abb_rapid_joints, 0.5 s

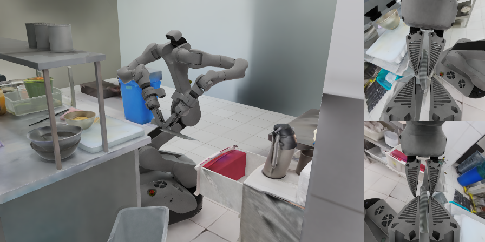R joints -11 -3 -81 -113 4 -52 49, 113 357 23, -9 66 -75, 74 55 40, 28. L joints 152 19 -68 -152 -13 17 -54, 95 381 10, 57 -25 -78, -72 -61 -33, 49. Base. Camera 840 1949 683, -45 -83 -34, -88 47 0
T_ROB_R: MoveAbsJ [-10.7,-2.7,-80.9,-112.9,3.5,-51.8,49.0], vmax, fine, tool0;
T_ROB_R: g_MoveTo 28.5;
T_ROB_L: MoveAbsJ [152.0,19.1,-67.8,-152.1,-13.5,16.5,-53.5], vmax, fine, tool0;
T_ROB_L: g_MoveTo 48.6;
Set_base [0.0,0.0,0.0];

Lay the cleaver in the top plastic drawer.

T_ROB_R: MoveAbsJ [-10.7,-2.7,-81.0,-112.8,3.6,-51.9,49.0], vmax, fine, tool0;
T_ROB_R: g_MoveTo 0.0;
T_ROB_L: MoveAbsJ [151.9,18.8,-67.4,-152.0,-13.0,15.9,-53.1], vmax, fine, tool0;
T_ROB_L: g_MoveTo 0.0;
